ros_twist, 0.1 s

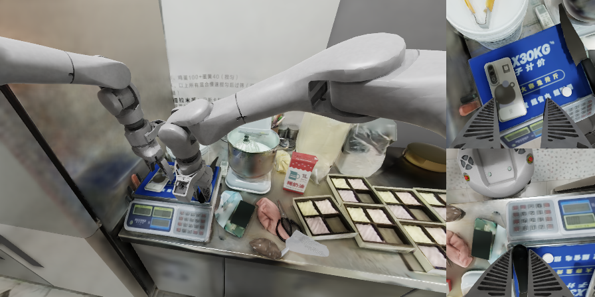R 486 101 156, 22 -7 -97, 24 97 -2, 29. L 580 269 187, 15 -9 -99, -51 -86 0, 95. Base. Camera 54 24 685, 81 0 -58, 0 -100 0

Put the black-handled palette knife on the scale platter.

right_twist: {linear: {x: 0.007, y: 0.014, z: -0.027}, angular: {x: -0.01, y: -0.03, z: 0.03}}
right_gripper: {position: 0.019}
left_twist: {linear: {x: 0.000, y: 0.000, z: 0.000}, angular: {x: 0.00, y: 0.00, z: 0.00}}
left_gripper: {position: 0.096}
cmd_vel: {linear: {x: 0.000, y: 0.000}, angular: {z: 0.00}}
